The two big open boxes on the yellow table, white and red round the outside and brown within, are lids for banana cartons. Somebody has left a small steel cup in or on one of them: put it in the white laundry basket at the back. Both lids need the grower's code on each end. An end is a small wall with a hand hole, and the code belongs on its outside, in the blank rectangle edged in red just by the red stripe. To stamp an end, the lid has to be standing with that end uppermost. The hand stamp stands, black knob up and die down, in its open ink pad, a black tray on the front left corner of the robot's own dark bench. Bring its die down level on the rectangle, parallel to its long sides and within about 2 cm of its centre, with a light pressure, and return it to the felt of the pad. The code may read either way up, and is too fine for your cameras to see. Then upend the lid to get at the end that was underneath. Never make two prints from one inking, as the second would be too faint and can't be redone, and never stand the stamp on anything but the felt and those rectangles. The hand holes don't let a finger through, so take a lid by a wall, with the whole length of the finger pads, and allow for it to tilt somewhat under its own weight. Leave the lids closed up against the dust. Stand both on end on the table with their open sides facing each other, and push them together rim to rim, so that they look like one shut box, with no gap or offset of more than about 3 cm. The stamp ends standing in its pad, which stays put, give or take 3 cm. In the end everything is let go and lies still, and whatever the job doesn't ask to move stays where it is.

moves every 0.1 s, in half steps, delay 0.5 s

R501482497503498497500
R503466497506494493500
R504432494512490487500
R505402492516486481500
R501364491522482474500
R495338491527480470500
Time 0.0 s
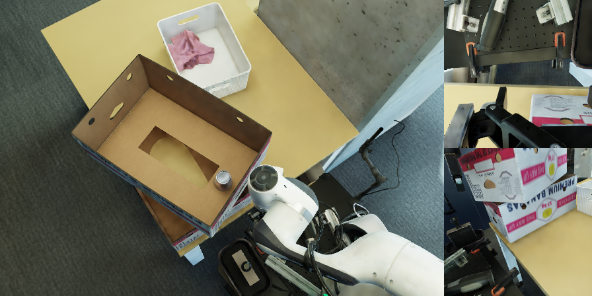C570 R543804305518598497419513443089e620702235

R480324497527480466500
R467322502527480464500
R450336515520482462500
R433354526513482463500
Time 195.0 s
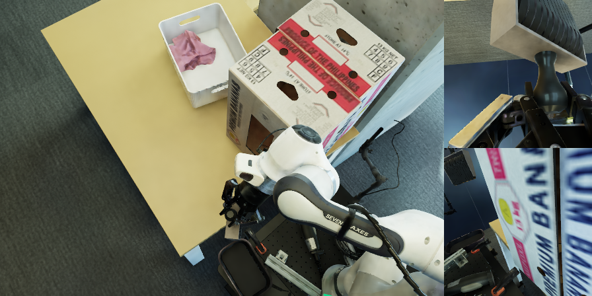C570 R506759293450579463554495416036e633703243

R552358606502584495490
R555360609503586497490
R562368615505588496490
R565374623506588498490
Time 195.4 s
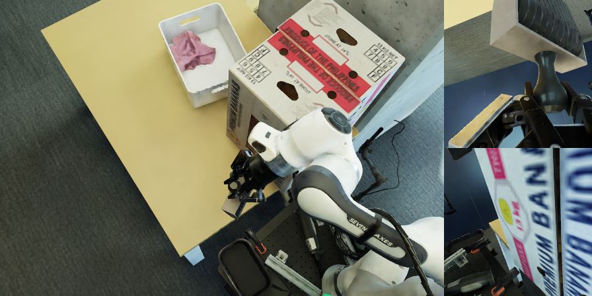C570 R507736308442580484520495402036e633704238

R571388633506588500490
R577398644507588502490
R587412653509588501490
R594420659510590503490
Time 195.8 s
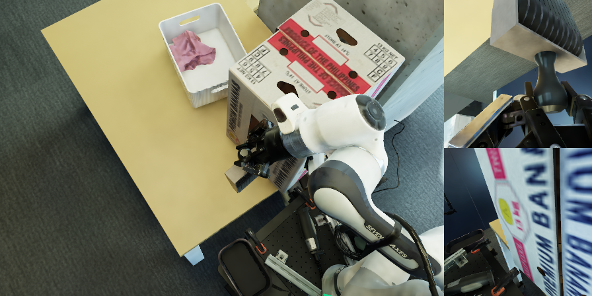C570 R513714323439579508481496402036e629703234

R600432663512588504490
R606440663514588503490
R612452662515586505490
R616460661515586505490
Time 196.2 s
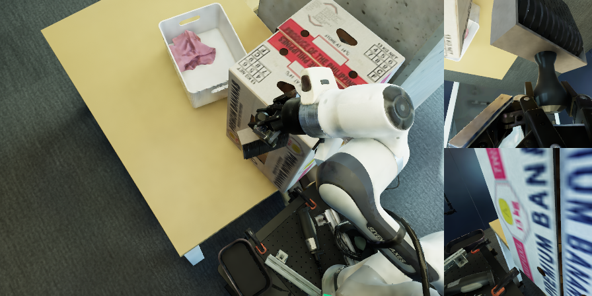C570 R522698340447578534445498417036e623702233

R619478658517584506490
R620492655517582506490
R609516636516572507490
R598534619515562505490
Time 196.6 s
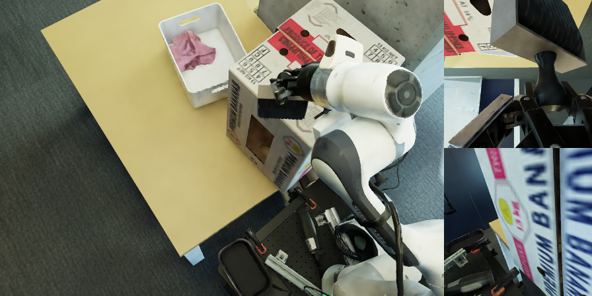C570 R536690362464575556416501445036e615701237

R575546589512548504490
R562552566509538501490
R548546539508528499490
R541538523508522499490
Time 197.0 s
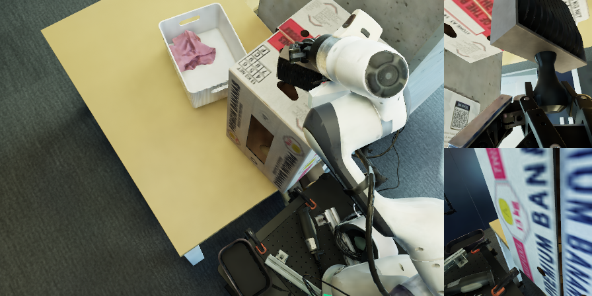C570 R552690385487571569402500481036e609699244

R535518508508518499490
R532502500508514499490
R529492497507512497490
R528488495509510496490
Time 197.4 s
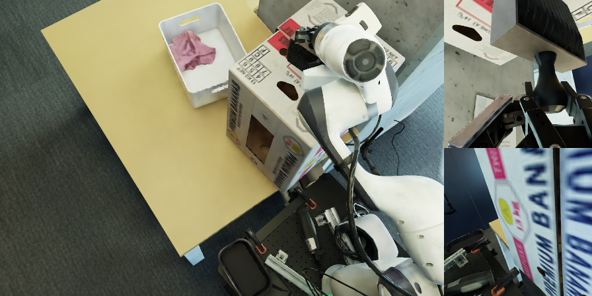C570 R560699399500570572400498502036e607699250

R528488495509510496490
R529488497509510496490
R526490494507510497490
R519494493504506499490
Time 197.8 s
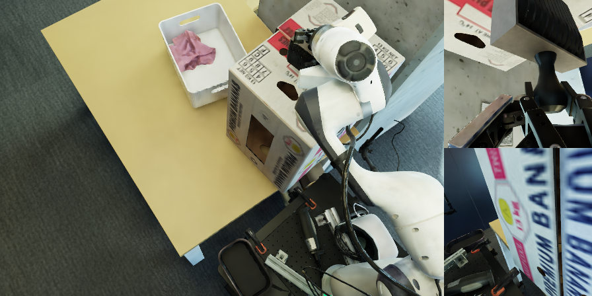C570 R562704401502570571400498506036e606699251

R510496492
R504500494
hold
hold
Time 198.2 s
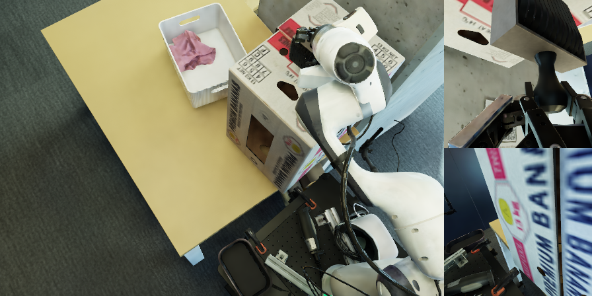C570 R563703402505568573400498508036e606699251

R500500504
R500500504
R500498504
R497498503
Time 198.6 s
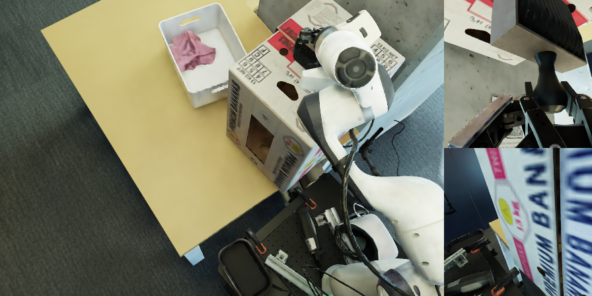C570 R565702401507567574401499510036e606699249

R497498503
R497498503
R497498503
R497498503
R497498503
R497498503
R497498503
R497498503
R497498503
R498518507502500499490
R497536510
R498538507
R501546502
R505544496
R505536492
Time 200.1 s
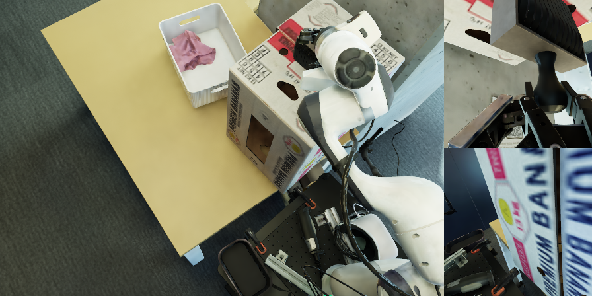C570 R565702401507567574401499510036e606699249

R506532489
R508528488
R509526486
R511526485
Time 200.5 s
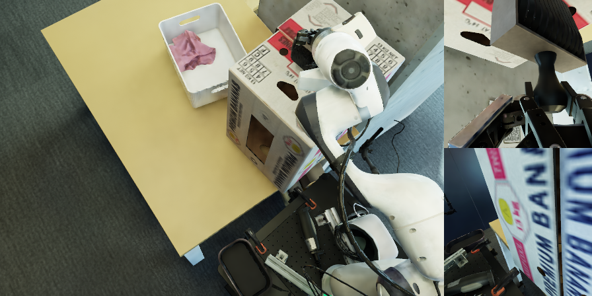C570 R564707403506567574400499510036e606699250

R511526483
R512526482
R512526482
R512526482
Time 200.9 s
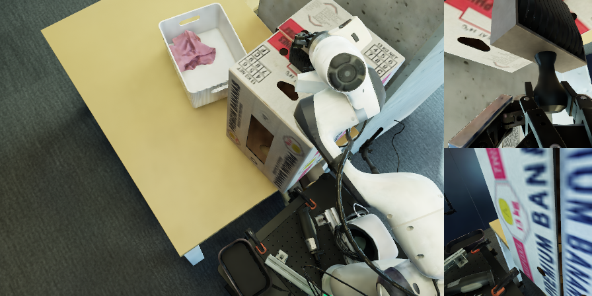C570 R564711404506567574400499509036e606699250

R512526482
R513526484
R513526484
R513526484
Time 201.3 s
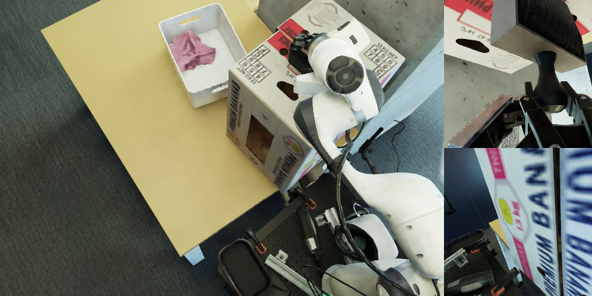C570 R564712404506566575400499509036e606699249

R513526484
R514526486
R512528487
R511528489495504498490
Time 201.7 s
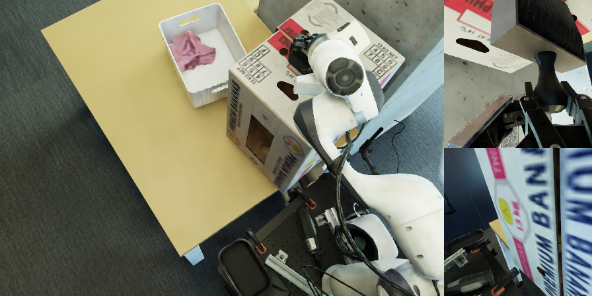C570 R564712404506566575400499509036e606699249

R511528489493504498490
R512528491492502497490
R512528491492502497490
R512528491492502497490
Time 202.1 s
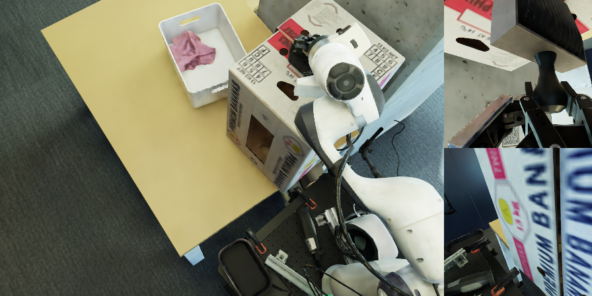C570 R564711403506564576400498509036e606699247

R510510492492502497490
R510492492492502497490
R510456492493502498490
R510420492493502498490
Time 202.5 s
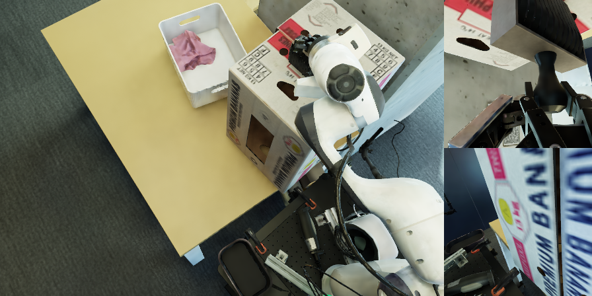C570 R564711403506564577400498509036e606699247

R481382469492488497490
R451354446490472497490
R413372414486452497490
R391394390483438494490
R380432373482426492490
R378456363482422492490
R382482357482418492490
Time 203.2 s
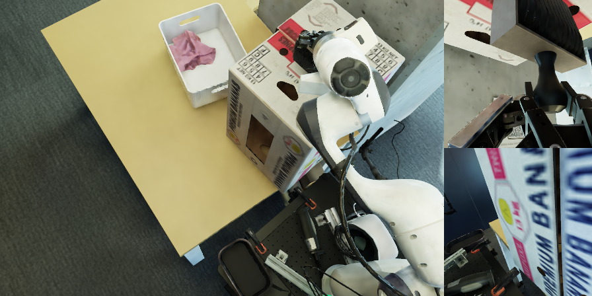C570 R565703400507565576401499510036e607699247

R384496352484416491490
R392514349484414493490
R397530347484414493490
R406550346487414494490
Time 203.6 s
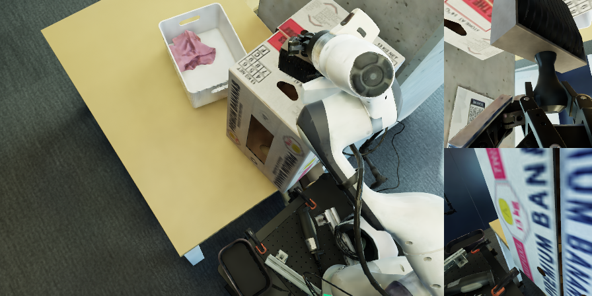C570 R550690385488569571401501483036e608699244

R412562345487412494490
R420578349487412494490
R429588351488412496490
R440602356490410497490
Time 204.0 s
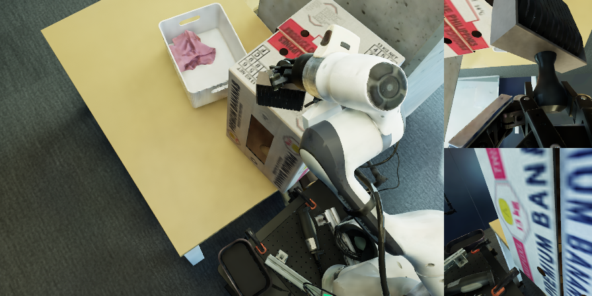C570 R533690364466576556415501447036e613700240

R448610359490410497490
R458618364491410499490
R463620366492412501490
R471622370493412505490
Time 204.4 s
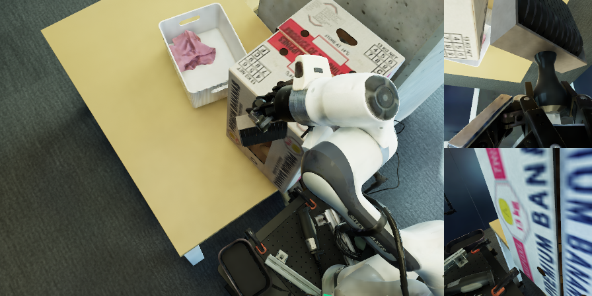C570 R519702344451581534442499419036e619701237

R475622370492414507490
R480620372493416509490
R485618373494418511490
R488618376492420514490
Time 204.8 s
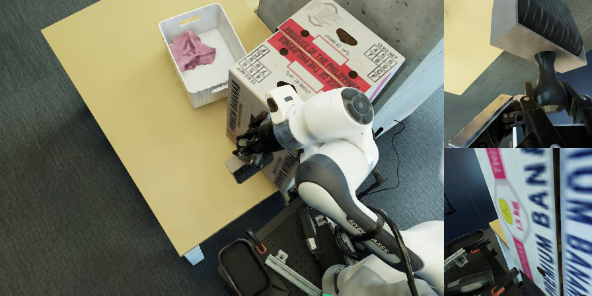C570 R511721326446584508478495402036e624702236

R492616379491422516490
R494616384492424518490
R494618391490426519490
R496618396491428521490
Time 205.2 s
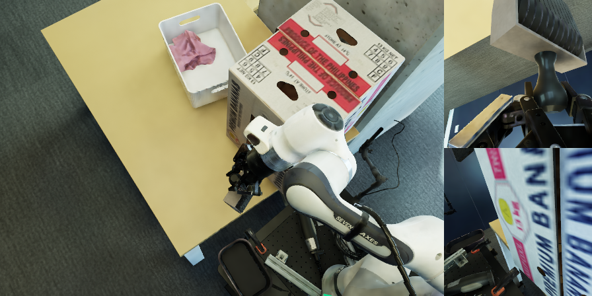C570 R508745310450585484517491402036e628702239

R496620401490430523490
R500622406489434526490
R503622409489438526490
R510624417487442527490
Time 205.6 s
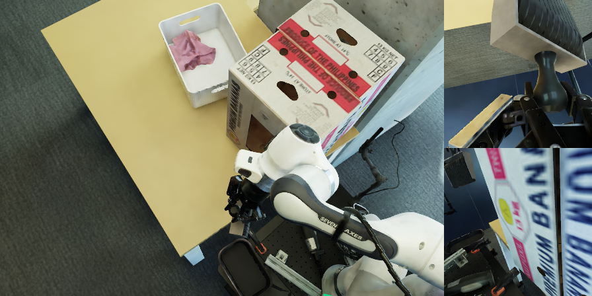C570 R509768293458583463551488415036e630702242

R516624421485446527490
R518614435485454527490
R518604446485462527490
R509584458486472525490
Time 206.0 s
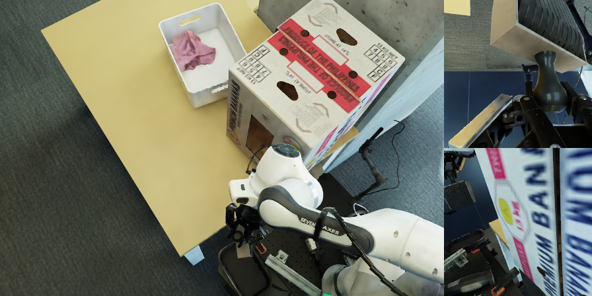C570 R513791279470579447577488437036e627701248

R502568467485480523490
R492546475488486520490
R485530482489490517490
R475508490493492516490
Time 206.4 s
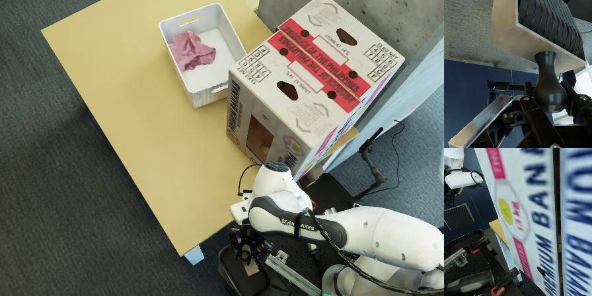C570 R520813268479574436591491460036e619699254

R470492495495496515490
R466482496497496514490
R464476497497498514490
R464474497497498514490
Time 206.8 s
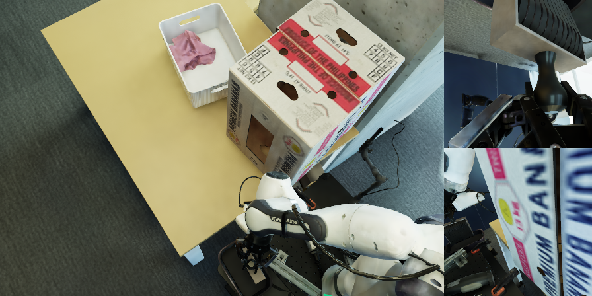C570 R526828263482569430595493469036e610699258

R464474497497498514490
R470476499498498511490
R478480500497498508490
R487486501
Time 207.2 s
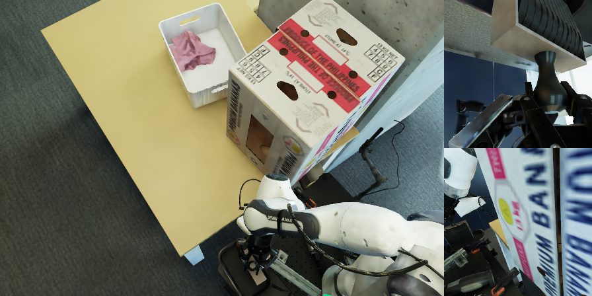C570 R527831262483568429595493470036e607699260

R497492499
R503494497
R505498496
R503498497
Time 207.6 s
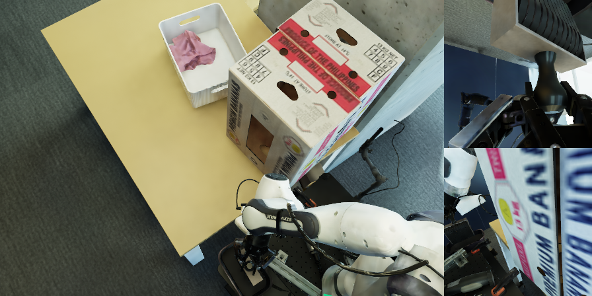C570 R524829262480567429596498471036e607699260

hold
hold
hold
hold
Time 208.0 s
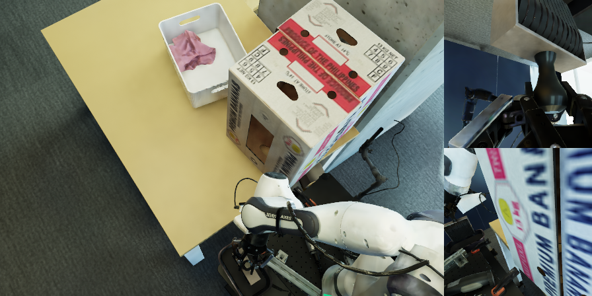C570 R523828262479566428596499471036e607699260

hold
R501516502
R501530502
R501544502
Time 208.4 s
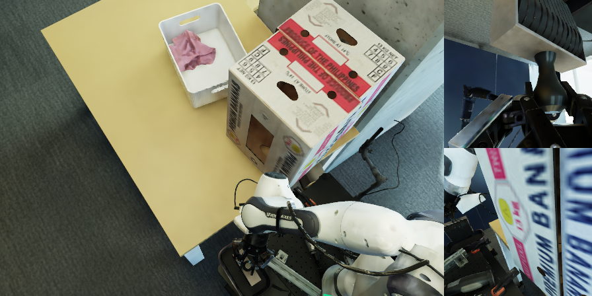C570 R523827261479566428596499472036e606699260

R499556503
R498556505
R497552508
R495542508
R495534508
R494524507
R496518506
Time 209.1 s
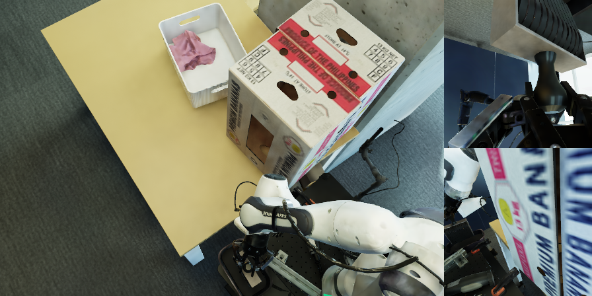C570 R523831261480564426596498472036e602700262

R496514506
R497512503
R498510501504500500530
R499508498502500499530
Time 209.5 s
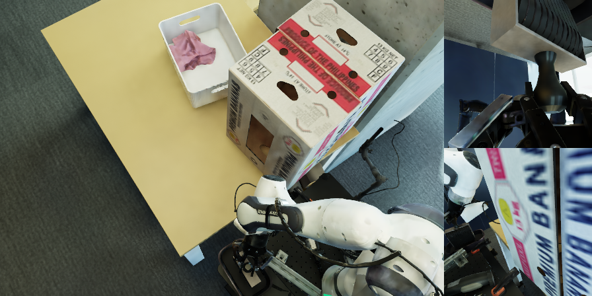C570 R523836261480564426596498472036e597701264

R501506497502500499530
R504506499502500499521
R504506500502500499511
R504506500
